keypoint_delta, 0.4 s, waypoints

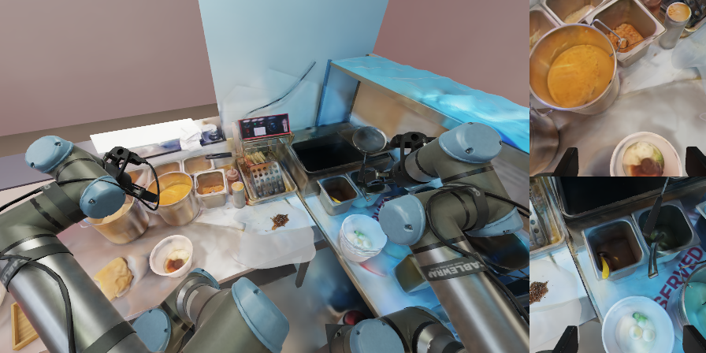R 365 494 447, 3 87 50, 100 0 -6, 87. L -401 539 447, 10 90 42, 92 7 -38, 88. Camera 935, -1 71 70, 100 1 0

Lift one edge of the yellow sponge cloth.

L426545479477519419559503516
